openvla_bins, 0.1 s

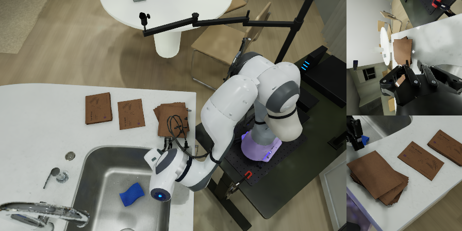R -17 120 1112, 8 -42 90, -1 91 42, 34. Camera 1039, 1 -55 -84

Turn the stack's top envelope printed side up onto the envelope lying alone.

128 128 128 128 128 128 98
